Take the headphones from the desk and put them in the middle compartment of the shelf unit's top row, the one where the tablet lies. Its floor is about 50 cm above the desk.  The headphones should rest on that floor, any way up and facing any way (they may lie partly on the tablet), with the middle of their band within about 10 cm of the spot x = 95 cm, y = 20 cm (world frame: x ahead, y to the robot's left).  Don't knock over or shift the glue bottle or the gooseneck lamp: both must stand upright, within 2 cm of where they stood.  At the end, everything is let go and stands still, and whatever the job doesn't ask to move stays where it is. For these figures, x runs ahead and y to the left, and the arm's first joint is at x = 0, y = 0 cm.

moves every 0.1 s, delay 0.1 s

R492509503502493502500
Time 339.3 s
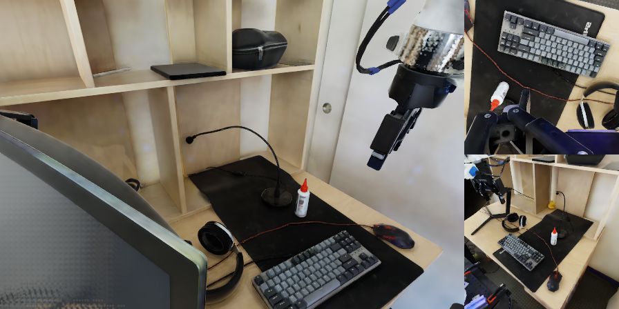C527 R570556355495599516429507430089e642492245

R483519507504487503500
R475529509506480505500
R471536511506476506500
R480527508504482505500
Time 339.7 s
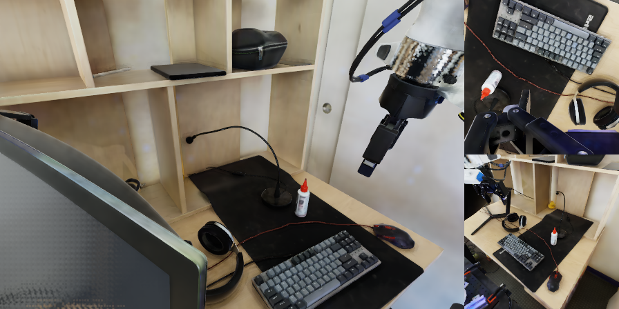C527 R564563357488597520440509421089e643491247

R479527508504481506500
R476528510505479507500
R480522507503483506500
R477526506503482506500
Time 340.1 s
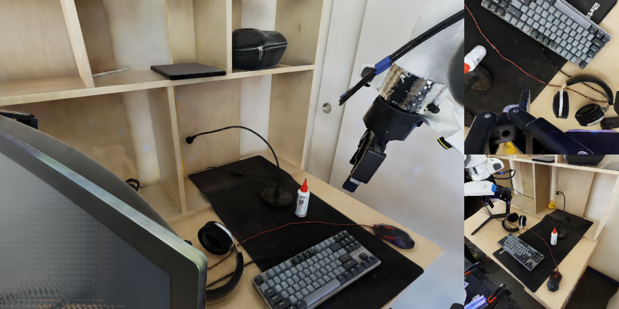C527 R558571359479595522455510411089e645490253

R473529508503480507500
R478523507502483506500
R476528507502482507500
R473530508503480508500
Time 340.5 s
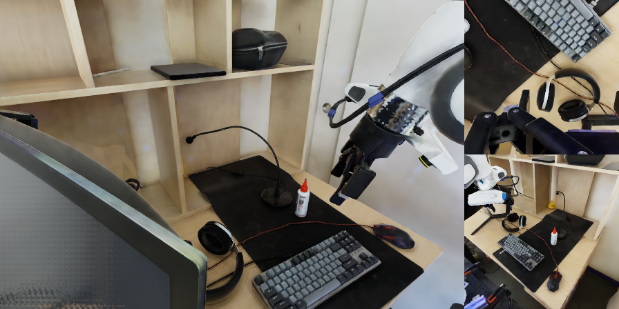C527 R551578361470593520470511405089e645488260

R477525507502483506500
R476529507502482506500
R473531508502481507500
R477527508502483506500
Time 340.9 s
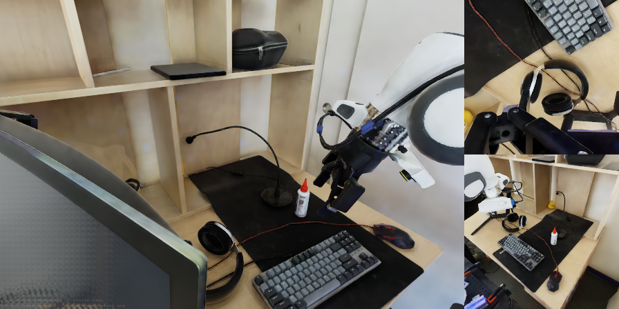C527 R544586362460590515487511401089e644486271

R476531508502483506500
R473532509502481507500
R475527509502483506500
R474529510502483506500
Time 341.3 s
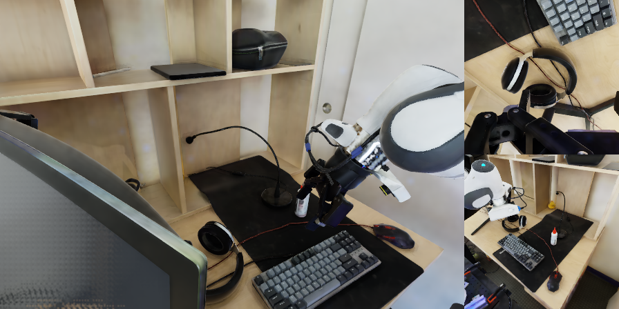C527 R537596361451587507504511401089e641485285

R472531511503482506500
R474528511503484505500
R473530511502483505500
R471531511502482506500
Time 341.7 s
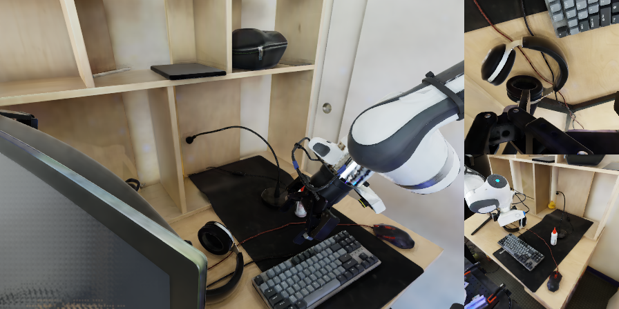C527 R529605361445583498520511403089e635486300

R471529510502483506500
R470530508502483507500
R468531505501483507500
R466530502499483509500
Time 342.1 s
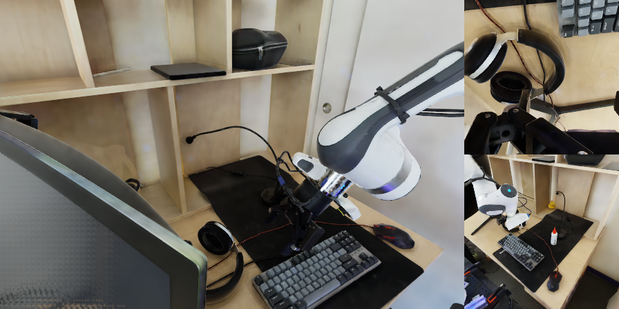C527 R522615362443581489536513408089e628490314

R473522502499488508500
R476520501498489508500
R479519502498491507500
R480518502499491507500
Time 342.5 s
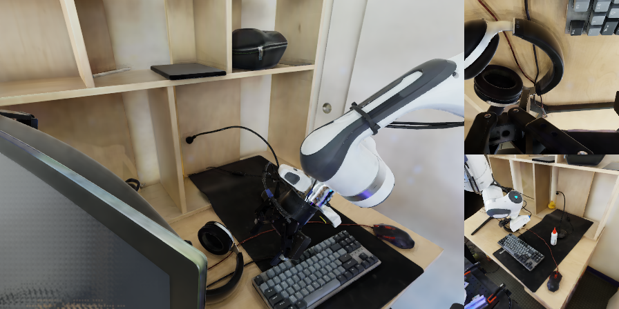C527 R516622361441578482546514412089e626497325

R481516501499492506500
R482514501499493506500
R485512502499494505500
R487510503500495504500
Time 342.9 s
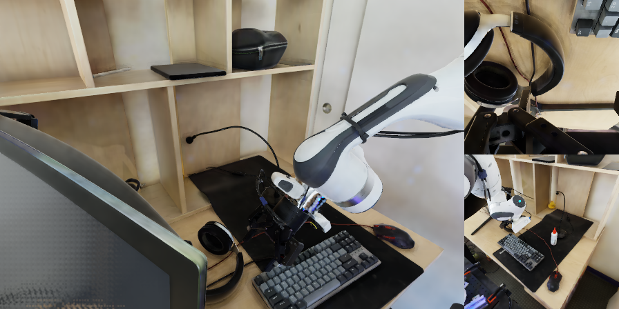C527 R512627360440576477551514415089e625502332

R488509503500495504500
R489509503500495504500
R489509503500495504500
R490508503500496503500
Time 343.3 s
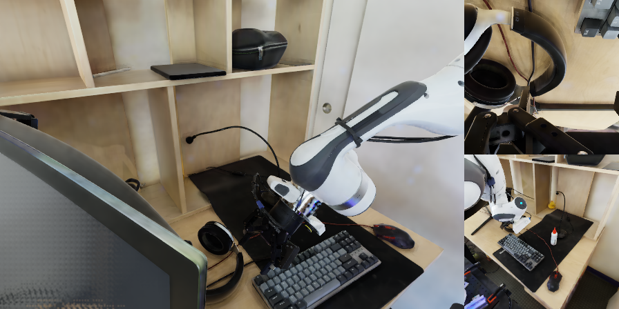C527 R510629360439575475553515416089e625505335

R492506503500497503500
R494504504500497502500
R496503504500497502500
R496502504
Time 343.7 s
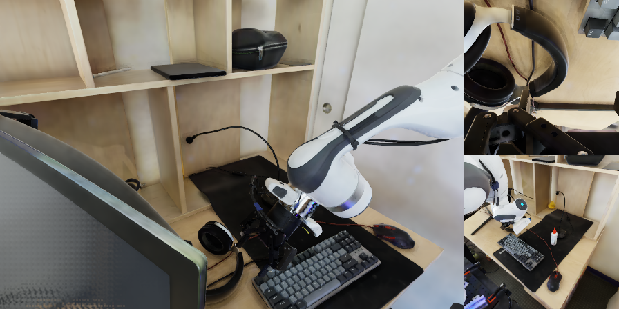C527 R509630360439574474554515417089e625507337

R497502503
R497501502
R498501501
hold
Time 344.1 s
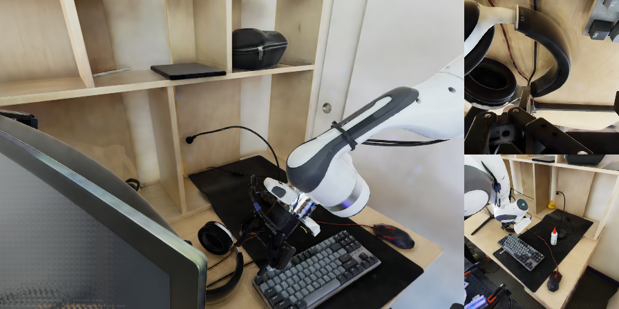C527 R508630361438574473555516418089e625508338

hold
hold
hold
hold
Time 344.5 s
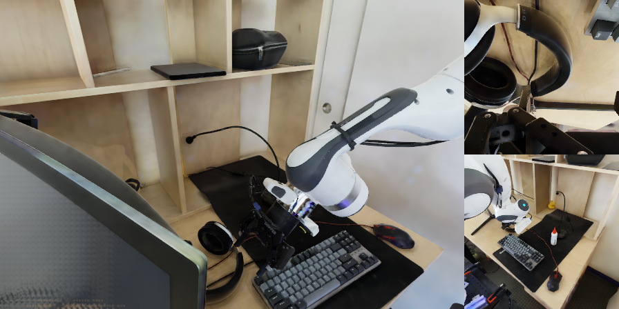C527 R508631361438573472555516418089e625509339

R491510495500501500473
R482521491500501499473
R482521492501501500474
R477526492501502500486
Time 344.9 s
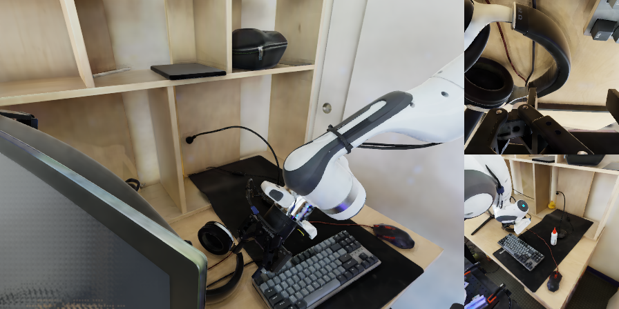C527 R505634358439574471557515419065e622511341

R477527494500503500500
R478527496500503500500
R483519499500504501500
R485516500500504501500
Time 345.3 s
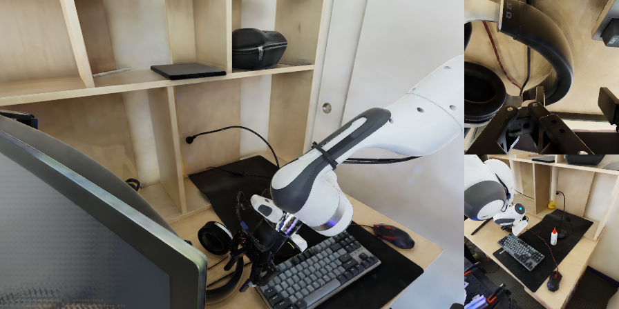C527 R499642355439574471557515419061e617516345

R487513501500504501500
R488513502501504500500
R488512502501503500500
R489510502501503500500
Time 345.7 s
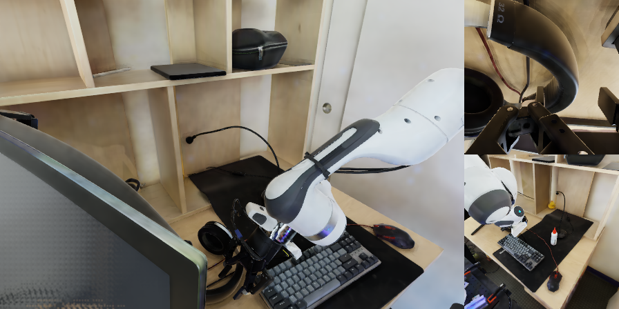C527 R497646354439573471557515419061e614521348

R490508502501503500500
R491507503501503500500
R492507503501503500500
R493506503501504500500
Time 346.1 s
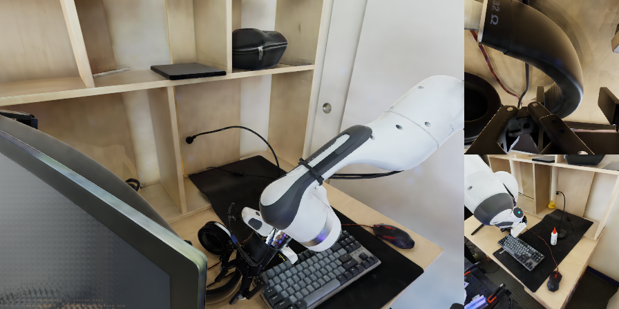C527 R494648353439573471557515419061e612524349

R494504503501504500500
R496502504501503500500
R497500504501503500460
R497500505501503499460
